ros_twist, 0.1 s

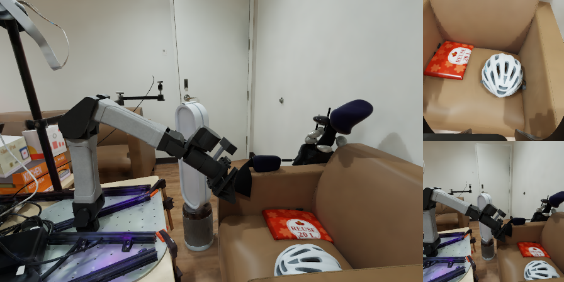R 453 -10 139, 78 2 -63, 7 -100 6, 59. Camera 351 -575 508, 8 95 -30, 100 -10 -3

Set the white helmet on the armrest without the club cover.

twist: {linear: {x: 0.190, y: -0.016, z: -0.191}, angular: {x: -0.10, y: -0.08, z: 0.15}}
gripper: {position: 0.060}
